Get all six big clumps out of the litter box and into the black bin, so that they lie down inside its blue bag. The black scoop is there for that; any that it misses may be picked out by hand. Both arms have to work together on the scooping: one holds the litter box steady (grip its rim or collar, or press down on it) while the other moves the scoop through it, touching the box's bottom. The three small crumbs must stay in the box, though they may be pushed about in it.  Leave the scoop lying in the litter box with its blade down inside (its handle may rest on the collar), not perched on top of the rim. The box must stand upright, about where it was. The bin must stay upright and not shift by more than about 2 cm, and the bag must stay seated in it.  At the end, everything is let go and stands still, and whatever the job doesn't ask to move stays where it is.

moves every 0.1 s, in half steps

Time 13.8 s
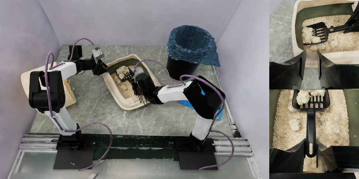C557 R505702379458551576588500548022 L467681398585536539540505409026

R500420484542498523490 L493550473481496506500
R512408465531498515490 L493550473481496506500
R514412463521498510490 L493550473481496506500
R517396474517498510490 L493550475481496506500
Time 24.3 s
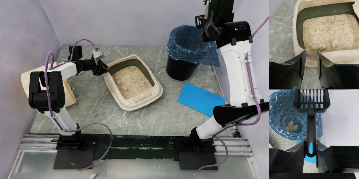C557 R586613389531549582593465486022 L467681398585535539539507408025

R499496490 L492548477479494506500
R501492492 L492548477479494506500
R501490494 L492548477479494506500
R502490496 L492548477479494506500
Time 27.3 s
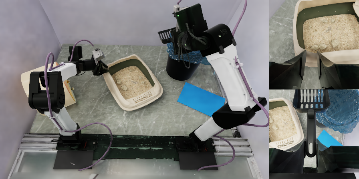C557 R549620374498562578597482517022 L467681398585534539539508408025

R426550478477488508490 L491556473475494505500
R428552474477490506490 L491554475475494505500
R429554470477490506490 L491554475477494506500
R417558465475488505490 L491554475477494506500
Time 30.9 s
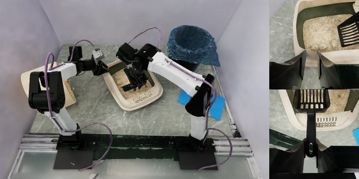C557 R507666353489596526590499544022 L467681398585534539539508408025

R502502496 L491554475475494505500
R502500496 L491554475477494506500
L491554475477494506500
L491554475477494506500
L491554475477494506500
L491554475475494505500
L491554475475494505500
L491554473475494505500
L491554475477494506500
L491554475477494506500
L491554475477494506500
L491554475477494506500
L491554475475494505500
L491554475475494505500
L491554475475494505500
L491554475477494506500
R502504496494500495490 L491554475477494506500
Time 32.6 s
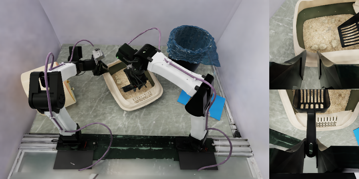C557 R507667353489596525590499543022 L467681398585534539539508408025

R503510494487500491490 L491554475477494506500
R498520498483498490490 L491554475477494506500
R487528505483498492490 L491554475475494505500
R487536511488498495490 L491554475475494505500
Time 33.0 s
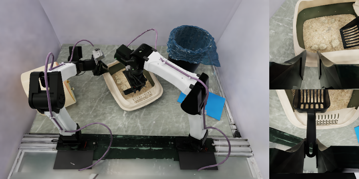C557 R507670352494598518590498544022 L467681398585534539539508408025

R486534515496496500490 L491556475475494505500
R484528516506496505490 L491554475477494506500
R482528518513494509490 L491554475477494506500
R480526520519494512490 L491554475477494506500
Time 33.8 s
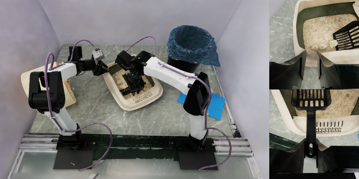C557 R505679354490597521589499546022 L467681398585534539539508408025

R451510567515490506490 L491554475477494506500
R446510575515492506490 L491554475477494506500
R444508576515494506490 L491554475477494506500
R452506571515496506490 L491554475475494505500
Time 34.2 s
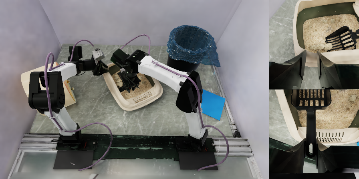C557 R499681361488596523587499549022 L467681398585534539539508408025

R455504568515498506490 L491554475475494505500
R463504562513500505490 L491554475475494505500
R465506561515500506490 L491554475477494506500
R472506559514502503490 L491554475477494506500
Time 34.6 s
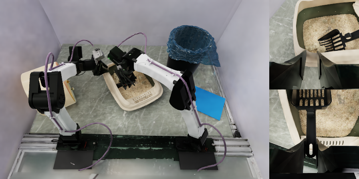C557 R494682366486596525587500549022 L467681398585534539539508408025

R476506560514504501490 L491554475477494506500
R477504562510504501490 L491554475475494505500
R483502561508504499490 L491554475475494505500
R494498558506504497490 L491554475475494505500
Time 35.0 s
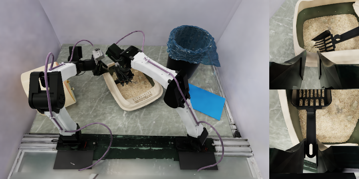C557 R490683373485595528588500547022 L467681398585534539539508408025

R500498556 L491554475477494506500
R508496557506500499490 L491554475477494506500
R512496560508498501490 L491554475477494506500
R513498552515498506490 L491554475477494506500
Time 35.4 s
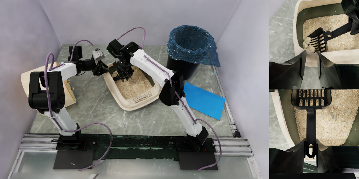C557 R491684380486595529589499545022 L467681398585534539539508408025

R507500547523498512490 L491554475475494505500
R501508524534498520490 L491554475475494505500
R497496514545498527490 L491554475475494505500
R493492513555500530490 L491554475477494506500
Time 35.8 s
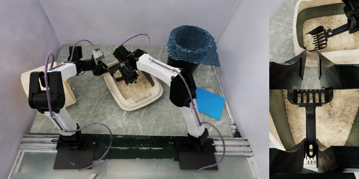C557 R497690378484594532589499546022 L467681398585534539539508408025

R486486521559500532490 L491554475477494506500
R469486527563500535490 L491554475477494506500
R463482528564498537490 L491554475475494505500
R463476528564498537490 L491554475475494505500
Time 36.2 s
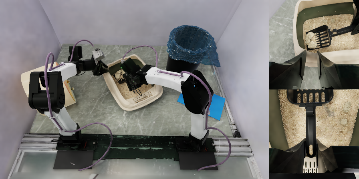C557 R501698374476584549589498546022 L467681398585534539539508408025

R465472528564500539490 L491554475475494505500
R469468527562500537490 L491554475477494506500
R471464523560500537490 L491554475477494506500
R478438516553500532490 L491554475477494506500
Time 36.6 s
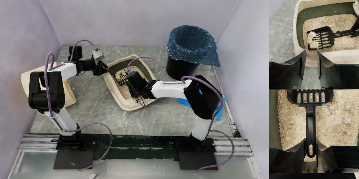C557 R503703371468571563588498547022 L467681398585534539539508408025

R485414508545500527490 L491554475477494506500
R505394494532498518490 L491554475475494505500
R521382490525498513490 L491554475475494505500
R540366498517500508490 L491554475475494505500
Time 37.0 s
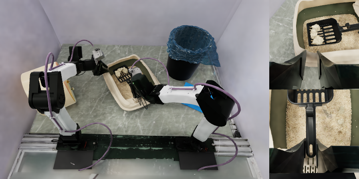C557 R505693368462561570587500549022 L467681398585534539539508408025

R556364504510502503490 L491554475477494506500
R567362517504506498490 L491554475477494506500
R567352533502510500490 L491554475477494506500
R539384528504506502490 L491554475475494505500
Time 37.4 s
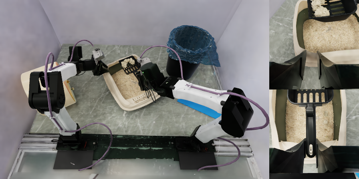C557 R515674370465560572590499544022 L467681398585534539539508408025

R516424516506500503490 L491554475475494505500
R502468502 L491554475475494505500
R492482503504494500490 L491554475477494506500
R487476509506496505490 L491554475477494506500
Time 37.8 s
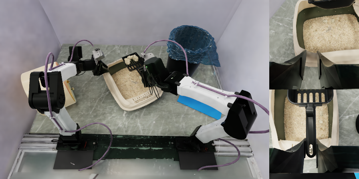C557 R518671370466562571590499544022 L467681398585534539539508408025

R485472512508498505490 L491554475477494506500
R487470513509498507490 L491554475477494506500
R487472513509498507490 L491554475475494505500
R489478511508500505490 L491554475475494505500
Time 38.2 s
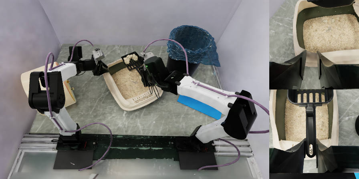C557 R518669370466561571589498545022 L467681398585534539539508408025

R489482509506500505490 L491554475475494505500
R491484509506500505490 L491554475477494506500
R493492505 L491554475477494506500
L491554475477494506500
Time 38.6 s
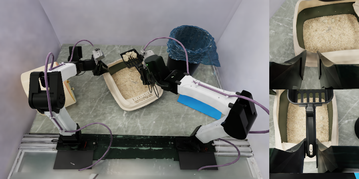C557 R516667372464558573589499545022 L467681398585534539539508408025

R500504500 L491554475475494505500
R500506498 L491554475475494505500
R502506498 L491554475475494505500
R502506498 L491554475477494506500
R502506498 L491554475477494506500
R502506498 L491554475477494506500
R502506498 L491554475475494505500
R502506498 L491554475475494505500
R502506498 L491554475475494505500
R502506498 L491554475477494506500
R502506498 L491554475477494506500
R502506498 L491554475477494506500
R524482499500512500490 L491554475477494506500
R546456501500524500490 L491554475475494505500
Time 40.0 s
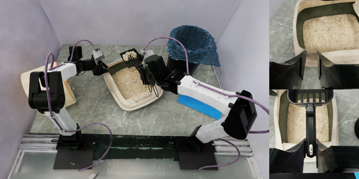C557 R517666372465558573590499544022 L467681398585534539539508408025

R578422502502536500490 L491554475475494505500
R600382503504542504490 L491554475475494505500
R616356504508546505490 L491554475477494506500
R597390500506536505490 L491554475477494506500
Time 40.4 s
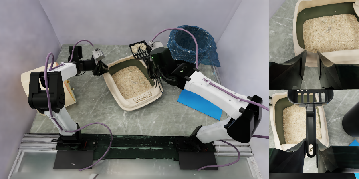C557 R526651373475555580595499530022 L467681398585534539539508408025

R601408497502536498490 L491554475477494506500
R607426495497532488490 L491554475475494505500
R625414499496534481490 L491554475475494505500
R632420508500532478490 L491554475475494505500
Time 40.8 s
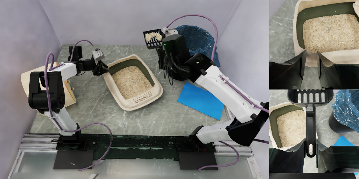C557 R539636375488552585599497516022 L467681398585534539539508408025

R626448507499524472490 L491554475477494506500
R618480505494516465490 L491554475477494506500
R589494497491510471490 L491554475477494506500
R588482501495508471490 L491554475475494505500
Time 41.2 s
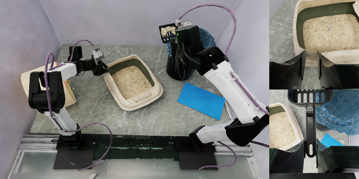C557 R553632377501553585599486508022 L467681398585534539539508408025

R590478506497506472490 L491554475475494505500
R603476511497508468490 L491554475475494505500
R586478507499506476490 L491554475477494506500
R580478505497504474490 L491554475477494506500
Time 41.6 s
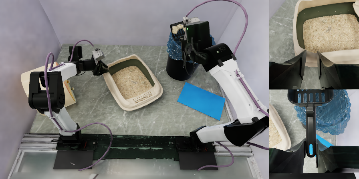C557 R567630380513553584596472503022 L467681398585534539539508408025

R580478505495502469490 L491554475477494506500
R582476505495502469490 L491554475475494505500
R592478508492506463490 L491554475475494505500
R592482508488506459490 L491554475475494505500
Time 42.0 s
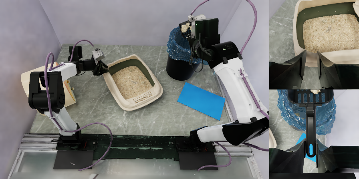C557 R578627382522551583591458501022 L467681398585534539539508408025

R570486505489504467490 L491554475477494506500
R572488504488506463490 L491554475477494506500
R574484504486508458490 L491554475477494506500
R578480508485500454490 L491554475475494505500
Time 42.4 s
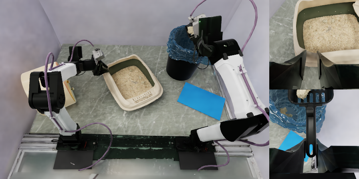C557 R587627384532551580582443504022 L467681398585534539539508408025

R577478512483492450490 L491554475475494505500
R567474513481482450490 L491554475475494505500
R554466518481476452490 L491554475477494506500
R538464524481470452490 L491554475477494506500
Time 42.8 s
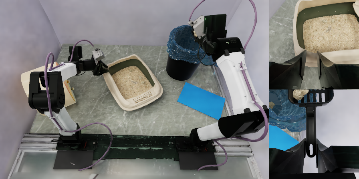C557 R597626386540551576565426516022 L467681398585534539539508408025

R527462529483468454490 L491554475477494506500
R517464528481466454490 L491554475475494505500
R513460528483466456490 L491554475475494505500
R507456531483468456490 L491554475475494505500
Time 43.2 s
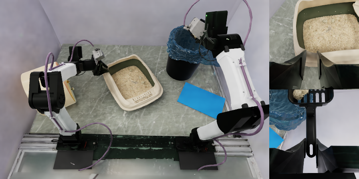C557 R599623390540551576546417532022 L467681398585534539539508408025

R503456530483468456490 L491554475477494506500
R494458534481468456490 L491554475477494506500
R488462533479468453490 L491554475477494506500
R489470527480474462490 L491554475475494505500
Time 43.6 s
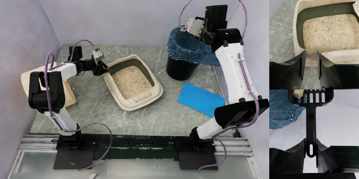C557 R599617395539549578522413543022 L467681398585534539539508408025

R488480517481480468490 L491554475475494505500
R493486509485484474490 L491554475475494505500
R496488504486488478490 L491554475477494506500
R498486504488490479490 L491554475477494506500
